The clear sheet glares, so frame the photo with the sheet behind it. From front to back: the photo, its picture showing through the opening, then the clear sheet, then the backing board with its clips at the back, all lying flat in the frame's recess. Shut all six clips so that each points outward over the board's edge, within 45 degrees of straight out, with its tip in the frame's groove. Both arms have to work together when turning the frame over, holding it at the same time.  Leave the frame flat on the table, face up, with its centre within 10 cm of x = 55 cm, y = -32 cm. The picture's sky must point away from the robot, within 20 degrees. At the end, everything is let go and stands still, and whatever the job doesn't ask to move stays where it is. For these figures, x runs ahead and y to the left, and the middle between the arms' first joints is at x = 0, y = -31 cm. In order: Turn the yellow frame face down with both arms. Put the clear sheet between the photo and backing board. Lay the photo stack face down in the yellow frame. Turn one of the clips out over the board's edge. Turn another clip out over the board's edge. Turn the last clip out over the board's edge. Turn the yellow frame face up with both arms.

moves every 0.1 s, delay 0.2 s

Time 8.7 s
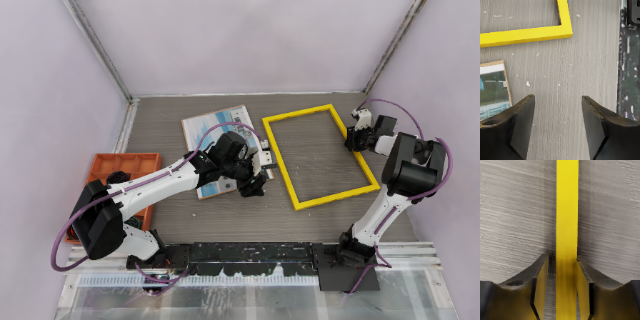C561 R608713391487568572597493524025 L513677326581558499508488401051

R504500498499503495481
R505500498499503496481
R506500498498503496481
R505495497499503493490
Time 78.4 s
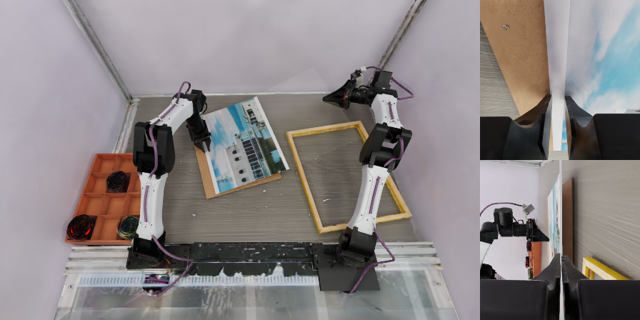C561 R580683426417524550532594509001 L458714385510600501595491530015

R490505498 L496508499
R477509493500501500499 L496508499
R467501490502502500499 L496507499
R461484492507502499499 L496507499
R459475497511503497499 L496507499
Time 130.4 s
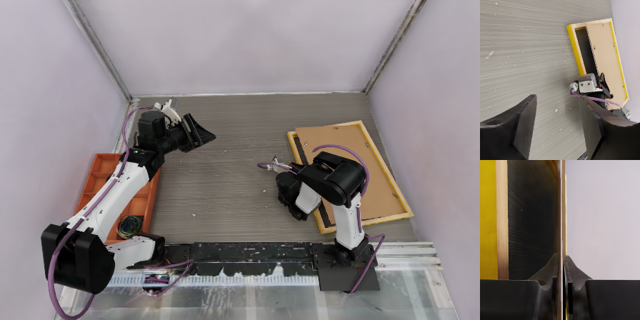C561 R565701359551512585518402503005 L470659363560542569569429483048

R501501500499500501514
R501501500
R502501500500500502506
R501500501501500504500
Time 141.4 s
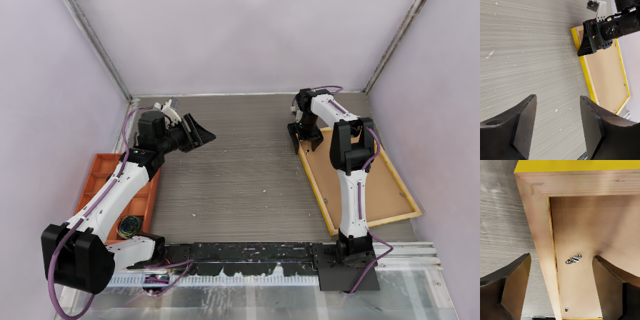C561 R560713381501600497598500518065 L470659363560542569569429483048

R499509505
R499509505
R499509505
R499509505
R499509505
R499509505
R498509505
R498509505
R499509505
R498509506502500500494
R497509506502500500494
R496509508502500500485
R493508508502500501489
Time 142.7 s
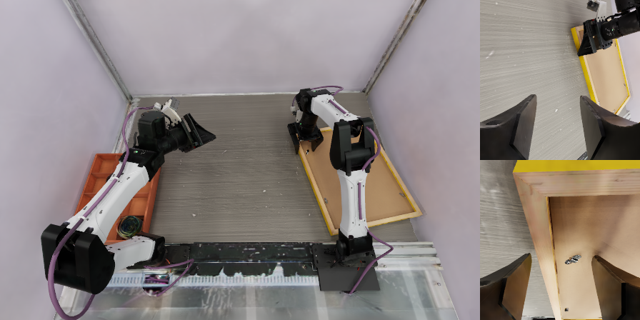C561 R560713381501600498598499518062 L470659363560542569569429483048

R491508508502499502478
R488508507501500503484
R488508506501500502474
R491508505501501502483
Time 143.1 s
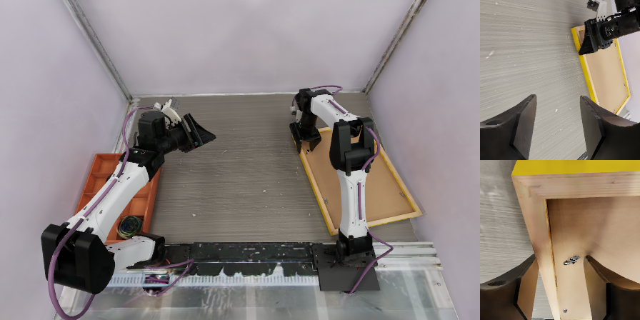C561 R560713382502600499598498519042 L470659363560542569569429483048

R492508504501501501482
R494508503500502501490
R496507502500501500492
R498507501
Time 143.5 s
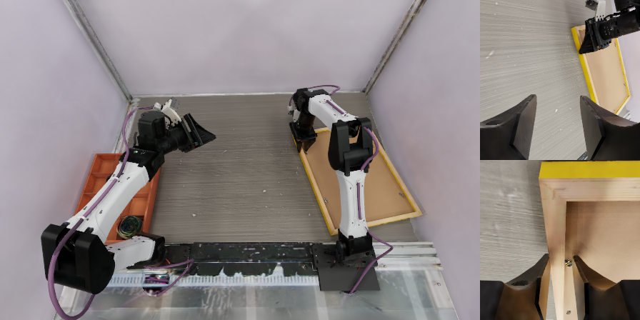C561 R557713382500600500598500520020 L470659363560542569569429483048

R498507501
R499507501
R499507501
R499507501
R499507501
R499507501
R499507501
R499507501
R499507501
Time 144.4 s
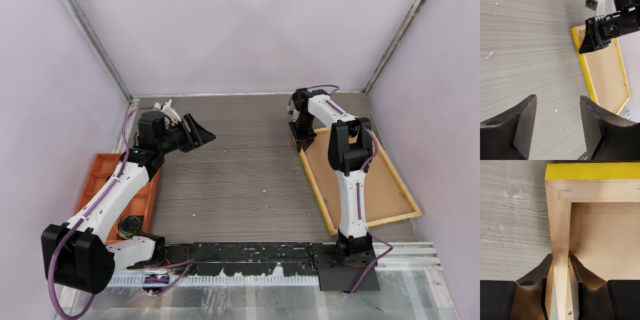C561 R557713382500600500598500519017 L470659363560542569569429483048

R499506501
R499506501
R499506501
R499506501
R499506501500501500513
R499506501500501500513
R500506501500500500510
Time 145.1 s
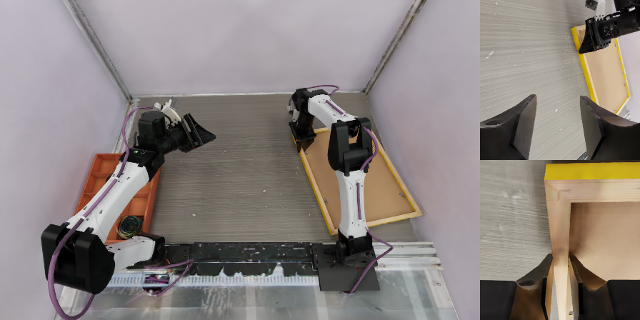C561 R556713382500600500598500519018 L470659363560542569569429483048

R503506502
R503506502
R503507502
R503507502
R503500502
R503493502
R503478502500500500511
R503464502500500500511
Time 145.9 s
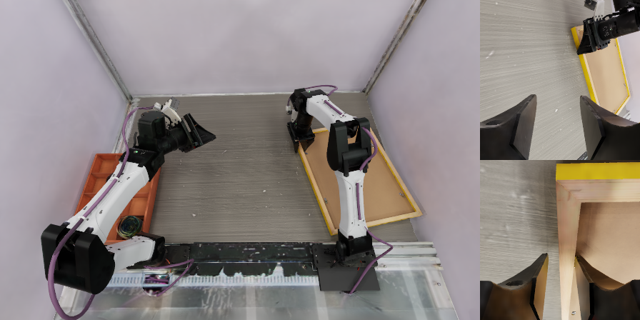C561 R555713382500600500598500519029 L470659363560542569569429483048

R504457501500501500512
R506453497499502500505
R513462496498507500500
R519470496498513500500
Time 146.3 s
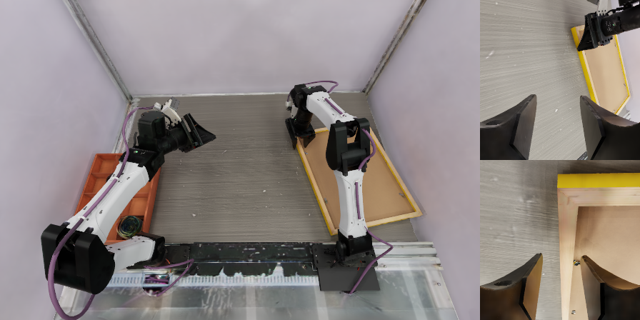C561 R554709385499600503598500519042 L470659363560542569569429483048

R527477500498520501500
R533481504499526501500
R535482507500528502505
R533482508501529502505
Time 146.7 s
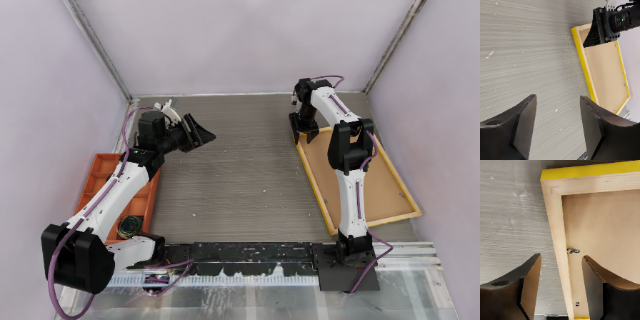C561 R558705387499600503600501508044 L470659363560542569569429483048

R531481508501529503505
R529480509502529503500
R529480509502529503500
R529481508502530503500
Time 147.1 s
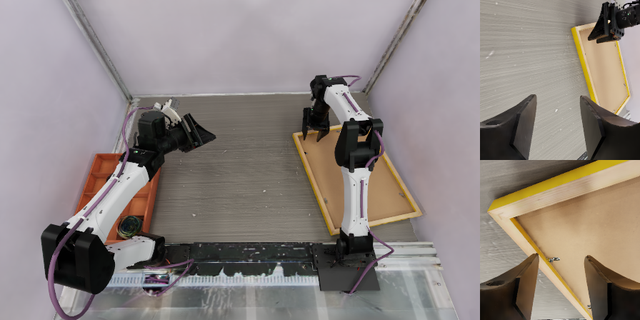C561 R567705391499600505598502481049 L470659363560542569569429483048

R529481509502530503500
R529481509502530503500
R529481510502530503505
R529481508502530503505
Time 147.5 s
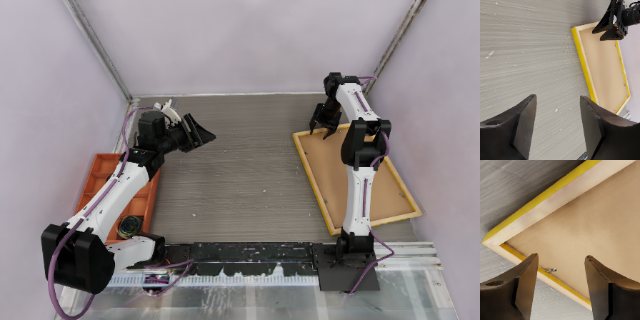C561 R575705395499600508589505454049 L470659363560542569569429483048

R529481507502530503505
R529481506502530503500
R529480508502530503500
R529481508502530503500
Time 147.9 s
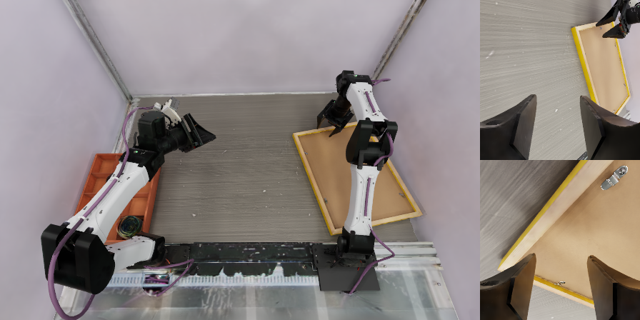C561 R583705400499599512572508432055 L470659363560542569569429483048

R529482507502530503500
R529483505502530504500
R527487504501528503506
R524489503502525503506
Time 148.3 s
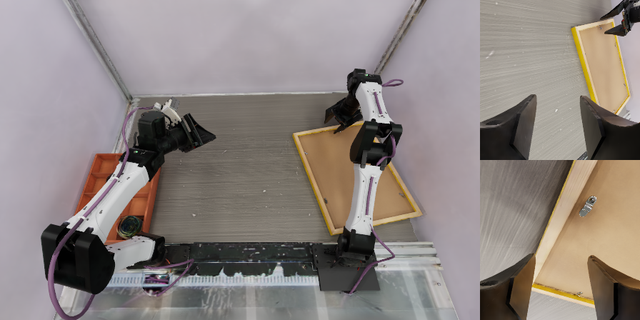C561 R591705405501599515551512415055 L470659363560542569569429483048

R520491502501521502500
R514489499501515501500
R512491498500511501500
R511493497500508500500
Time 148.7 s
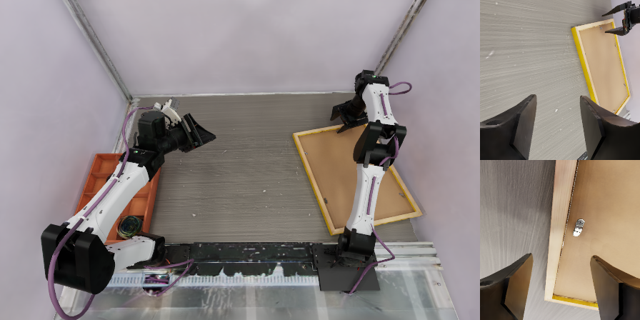C561 R597706407502599516530514406061 L470659363560542569569429483048

R511496496499507500500
R512497496499506500500
R512496495499505500500
R511496493498504500500
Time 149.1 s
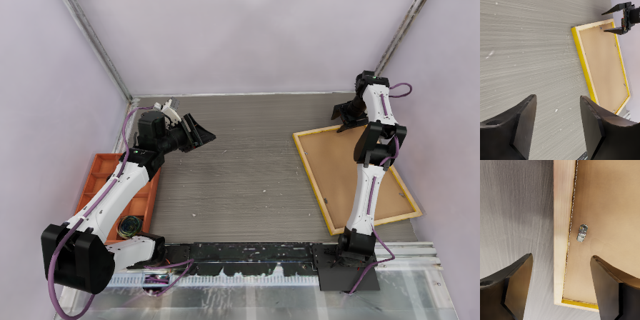C561 R598707408502599517523516404061 L470659363560542569569429483048

R510495493498503500500
R509494492498502500500
R508492492
R508489493
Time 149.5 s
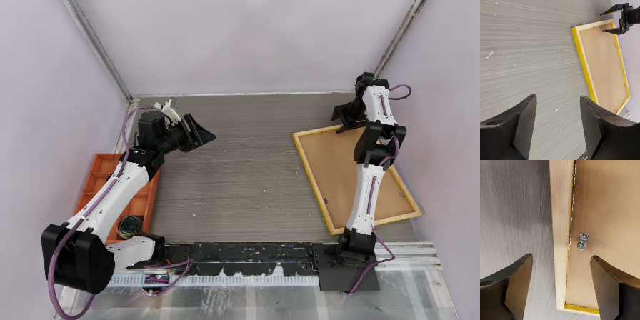C561 R598709409502599516521515403061 L470659363560542569569429483048

R508488492
R508488492
R508488492
R508488492
R505488493
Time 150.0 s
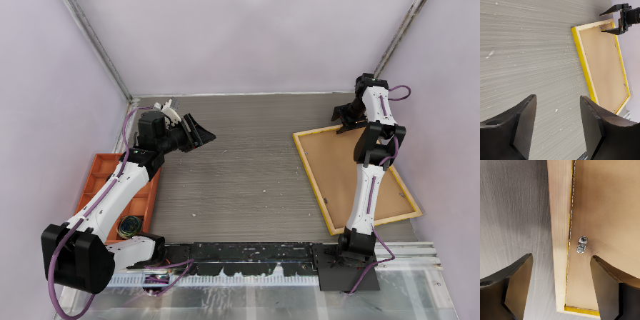C561 R599710409502599516520515403061 L470659363560542569569429483048

R502488496
R499489499
R499488502
R500488504503499498500
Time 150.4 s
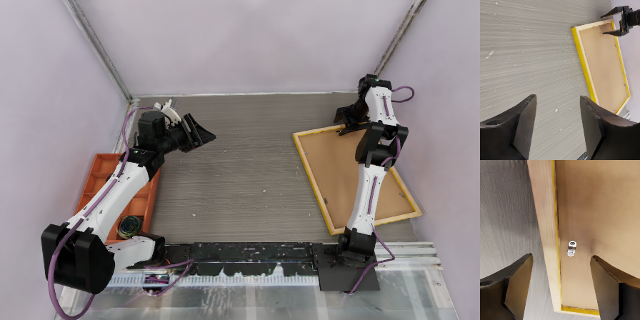C561 R601710406501599513518512402061 L470659363560542569569429483048

R500489505503499498500
R500490505503499498500
R500491504503499499500
R500493502
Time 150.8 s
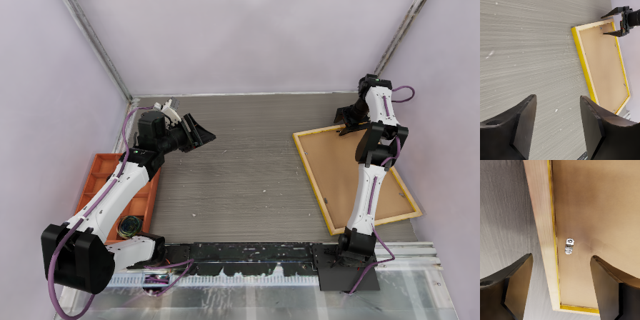C561 R601709406502599513518512402061 L470659363560542569569429483048

R500496501
hold
R499505499
R499506499
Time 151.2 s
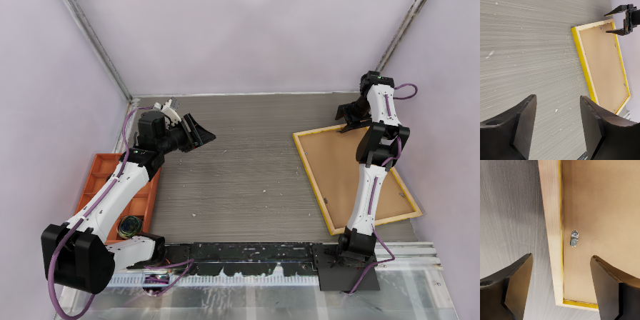C561 R601706407502599515518515403061 L470659363560542569569429483048

R499506498
R500505499
R500505499
R500505499
R499505499
R499505499
R499507499
R498509499498501500500
R497513498497501500496
R496516498497501501500
R496520498497500501500
R496524499497500501500
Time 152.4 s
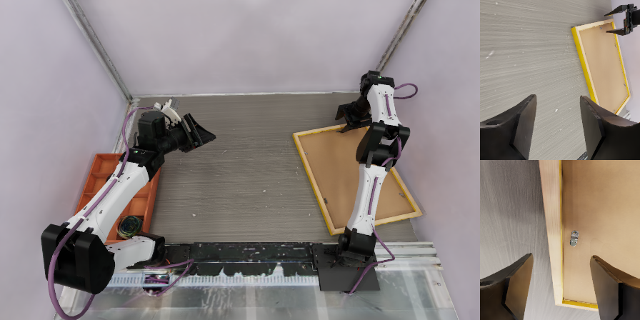C561 R601706407503599515519515403059 L470659363560542569569429483048

R496522500
R497521502
R497522501498501501500
R497523501
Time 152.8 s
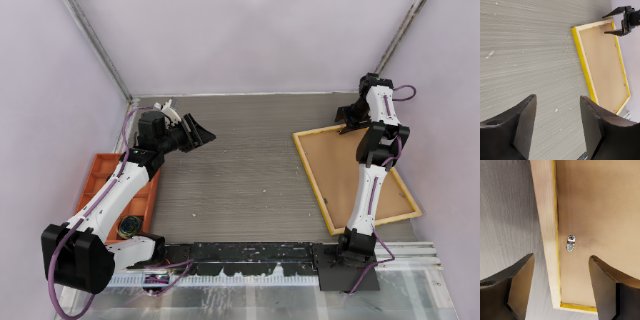C561 R601708406502599514519513403058 L470659363560542569569429483048

R497521501
R496522500497500501500
R496524499497500501500
R496523499496500501500
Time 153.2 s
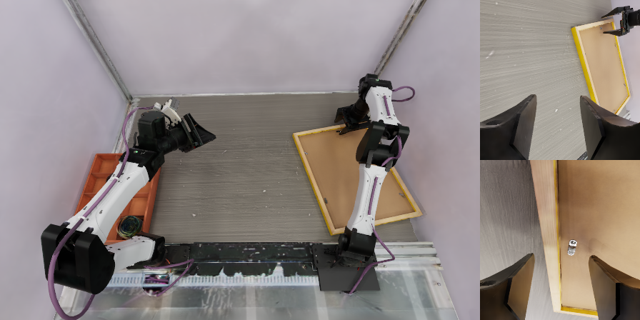C561 R601710407502599515519514403058 L470659363560542569569429483048

R496521499497501501500
R496519500497501501500
R497515500
R497515500
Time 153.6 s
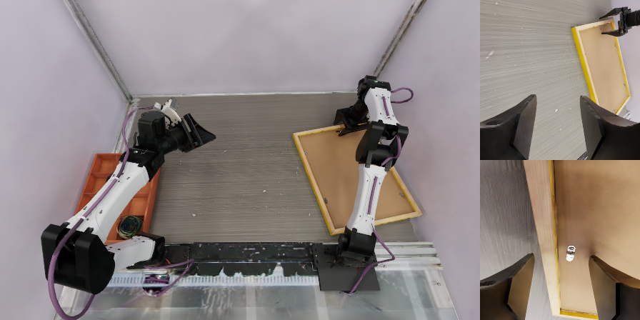C561 R601712407502599513519513403058 L470659363560542569569429483048

R497515500
R497515500
R497515500
R497514500
R497514500
R497514500
R497514500
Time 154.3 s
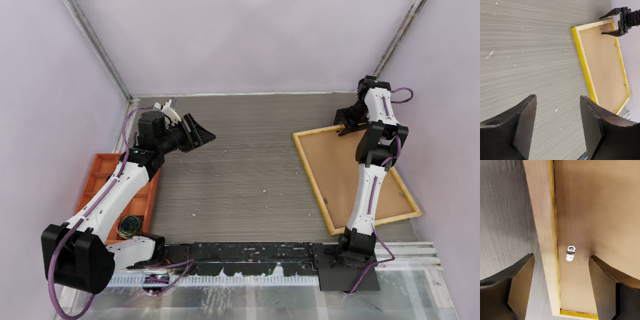C561 R601712407502599513519513403058 L470659363560542569569429483048

R497514500
R497514500
R497514500
R497514500
R497514501498500500495
R496514501498500500495
R495514503499500500487
R494514505499500501490
R494514506500500501484
R494514506500500501489
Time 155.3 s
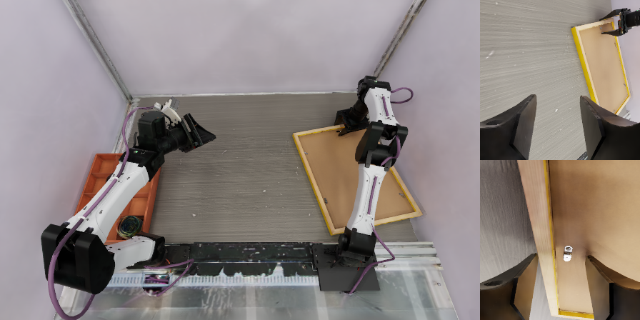C561 R601712406502599512519511402048 L470659363560542569569429483048

R495515506500500501484
R495515503499500501490
R496515503499500501486
R497515502498500501488
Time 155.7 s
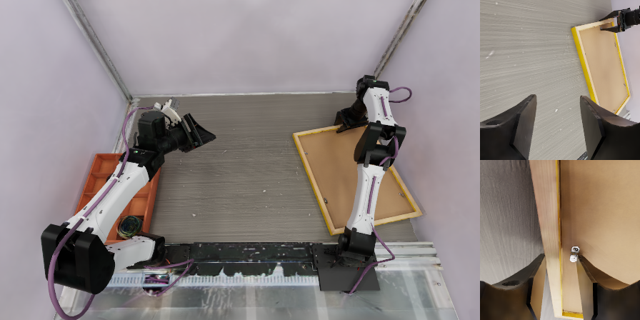C561 R600712408503599513519512403032 L470659363560542569569429483048

R498514502498500501487
R499513501498499500491
R501513498
R501512498
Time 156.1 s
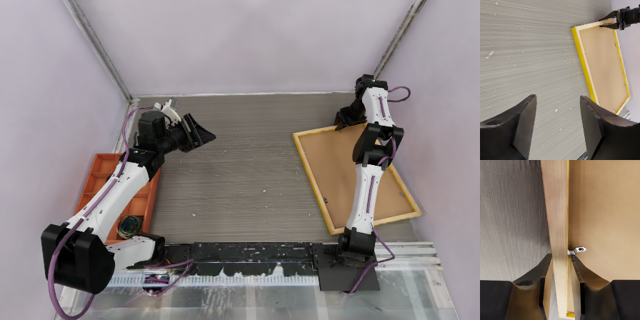C561 R600712410502599514518514403018 L470659363560542569569429483048

R501512497
R501512497
R501512497
R501512497
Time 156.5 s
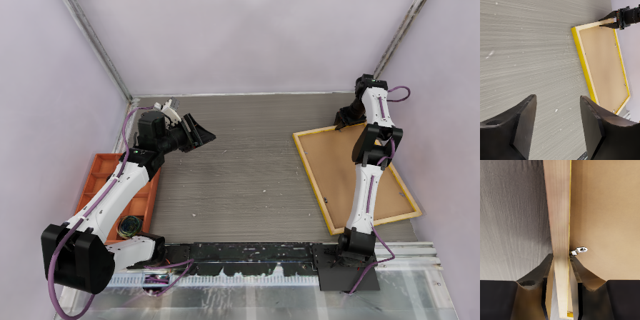C561 R600712410502599514518514403016 L470659363560542569569429483048

R501512497
R501512497
R501512497
R501512497
R501512497
R501512497
R501512497
R501512497
R501512497
R501512497498499500513
R501512497498499500514
R502512496498499500510
R502513492495500500500
